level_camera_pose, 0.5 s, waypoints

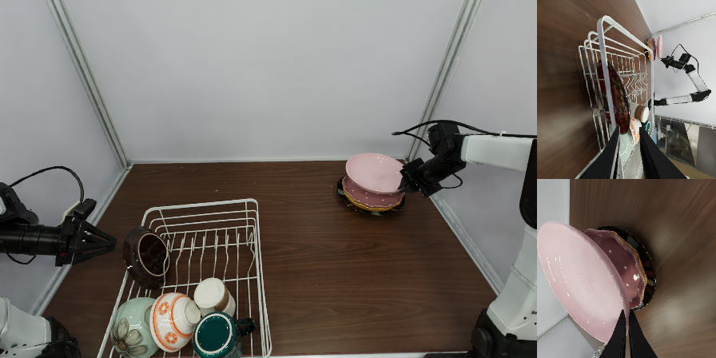R 392 544 616, -23 87 44, 45 49 -74, 3. L -358 494 381, 83 48 28, 51 -86 -6, 22. Camera 657, -1 63 77, 100 1 0
R598636404477587544545549426003 L411623345583548528551414494022

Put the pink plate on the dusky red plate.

R598642404476587543545549425000 L414626346583549527552415495022
